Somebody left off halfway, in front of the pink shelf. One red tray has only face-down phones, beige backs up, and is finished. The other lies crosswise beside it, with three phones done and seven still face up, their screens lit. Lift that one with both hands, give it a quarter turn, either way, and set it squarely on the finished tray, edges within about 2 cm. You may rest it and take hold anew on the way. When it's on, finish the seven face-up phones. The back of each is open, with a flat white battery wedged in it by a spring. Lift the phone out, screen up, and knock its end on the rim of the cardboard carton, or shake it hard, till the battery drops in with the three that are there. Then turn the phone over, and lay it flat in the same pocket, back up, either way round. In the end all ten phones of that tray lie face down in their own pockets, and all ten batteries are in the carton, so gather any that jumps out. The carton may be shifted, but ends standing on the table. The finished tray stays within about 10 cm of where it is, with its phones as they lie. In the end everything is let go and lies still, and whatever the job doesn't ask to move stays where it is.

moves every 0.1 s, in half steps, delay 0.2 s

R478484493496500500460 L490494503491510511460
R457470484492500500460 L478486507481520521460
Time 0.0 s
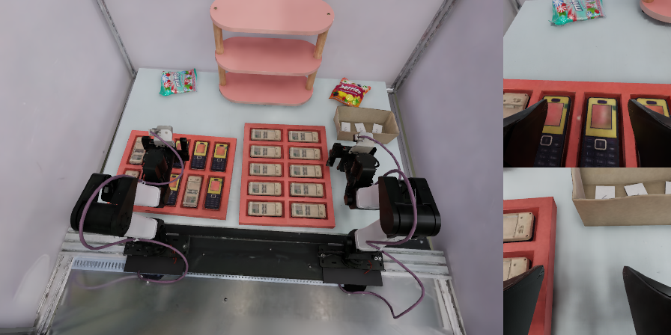C562 R586721385508529595599504490087 L434710390500512599600504500087

R437458475490500501460 L469480514476530529460
R430452474492504502472 L471470526474538533486
R436466473488508503477 L481492523466544536490
R440480469484512501490 L487512515460548538500
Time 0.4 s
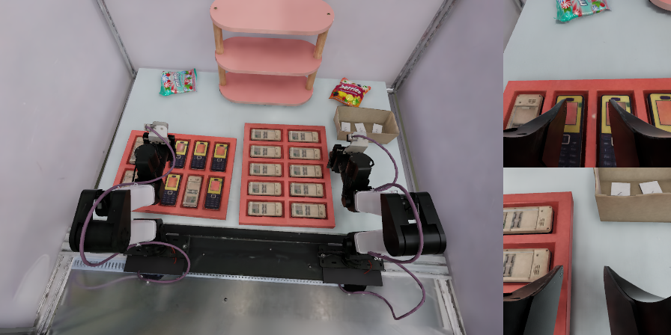C562 R576716381503531595600504495032 L427706392503519598599513494037

R442484467482512501500 L485516511460548538500
R442478465486514501500 L483514511460548538500
R444474467488514501500 L481512513462548538500
R444474465488516501500 L479508511464548536500
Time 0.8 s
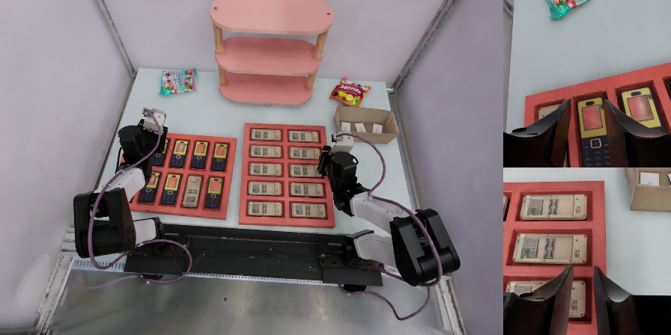C562 R563715376501539592600504497022 L422707395515539591593527473035

R444476467488516501500 L476508509464548536500
R444476465490516501500 L474508507466546536500
R444478465490516501500 L474508507466546536500
R446484465490518499500 L472508506466546534500
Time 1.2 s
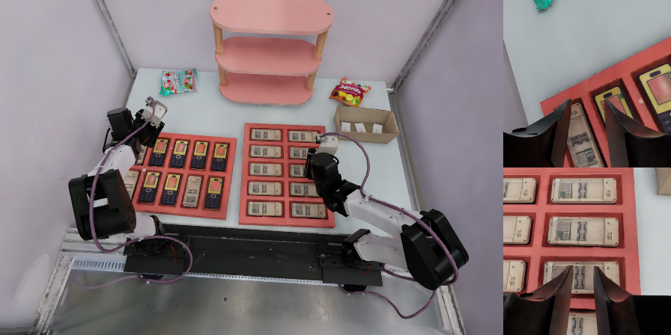C562 R550712370500545589600504498022 L417708399523557579580535452035

R444488465490518499500 L470508506466546534500
R444488465490516499500 L468508504466544534500
R444488465490516499500 L468508502466544534500
R446486465492516498500 L464510500464542536500
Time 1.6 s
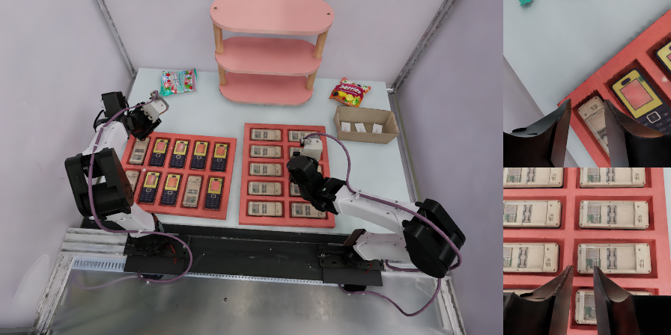C562 R538712364500552586600504497022 L412709403526573564562538432035

R444486465492516498500 L460512500464540536500
R444488463492514498500 L458512498462540538500
R444488465492514498500 L460514496462540536500
R444488465494512496500 L462514496462540536500
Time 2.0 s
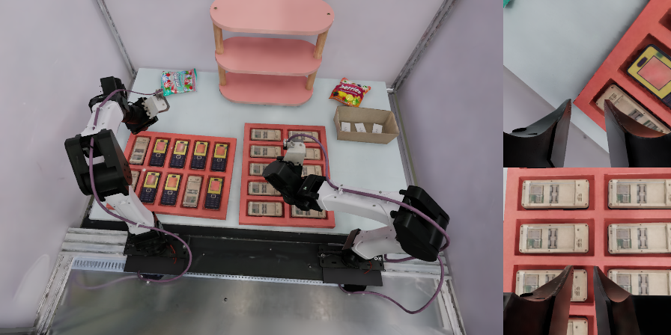C562 R526712358501558582600504496022 L406711407523585547543535417035

R442490465494512496500 L464516494462540536500
R442490465494512496500 L466518494460540538500
R442492465494510496500 L472520494460542538500
R442492465494510496500 L474522493460542536500
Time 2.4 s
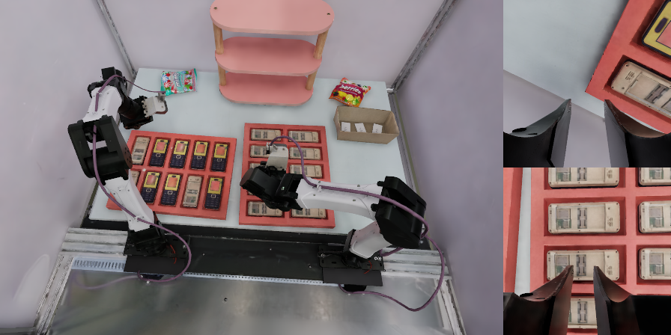C562 R513712351501563577600505495022 L399714410513594530523527406035

R442494465494508496500 L477528487460542536500
R440496463494508496500 L479530483460540536500
R438502463492506496500 L487532479465532526500
R438504461490506495500 L495532478471522516500
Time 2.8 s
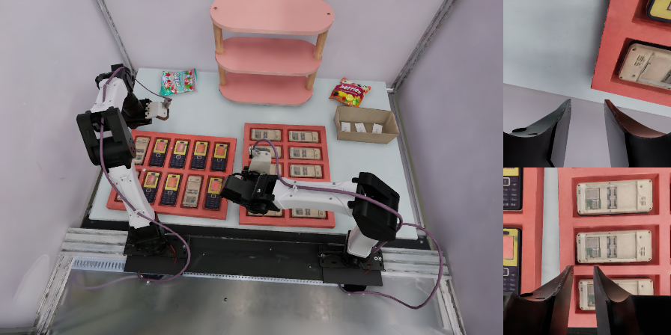C562 R501713346502567575600505493022 L396720412500599513502513401035

R436510461490504495500 L497522480478512507500
R440512461488504495500 L497512486484508503500
R464510470492504494500 L499502490490506503500
R473514475492504494500 L502496492492506500500
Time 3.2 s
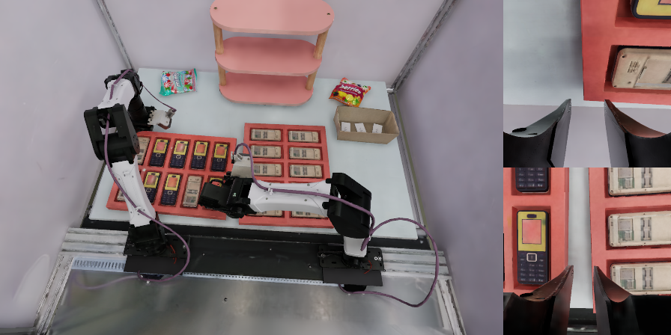C562 R488715341502570571600505492022 L395726410495600504494503400035

R479516481494502494500 L503494490492504500500
R473516483494502496500 L503496490492504500500
R475514483494500496500 L503496490492504500500
R489514487496500494500 L503496490492504500500
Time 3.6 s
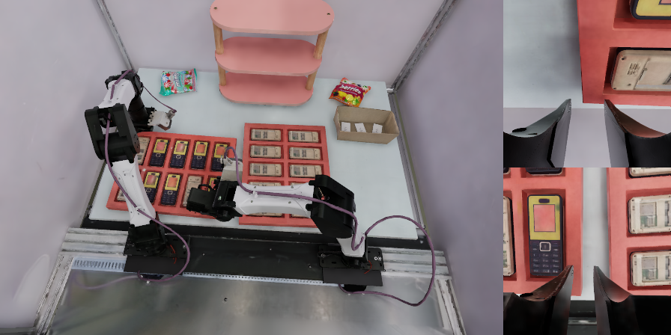C562 R483718339503573568599504491022 L395726410494600503494503400035

R497512490498500492500 L503496490492504498500
R506512492499500490500 L503496490492504498500
R506512494499500490500 L504496492494504498500
R504506494500500492500 L504496494
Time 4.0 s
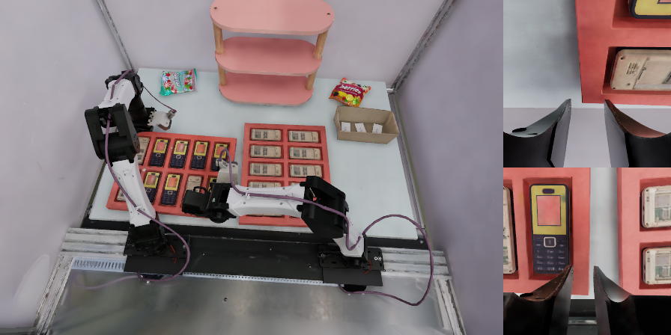C562 R481722338504575566599503490022 L395726410494600502493501400035

R504504494502500492500 L504498496
R504506494502500492500
R504504494502500492500
R504504494502500492500
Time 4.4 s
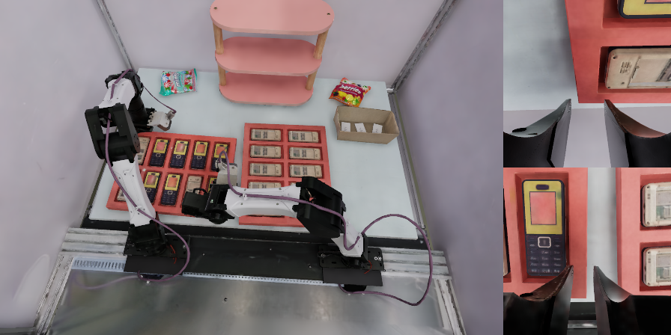C562 R482724338506575566600501490022 L395726409495600499492499400035

R504498496502500494500
R504494496
R504492496
R502490496
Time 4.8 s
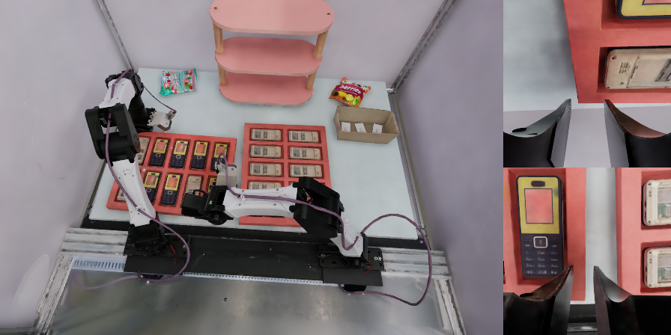C562 R482726337507575566600499490022 L395726409495600499492499400035

R502490496
R502490496
R502492496
R504496500
R506500502
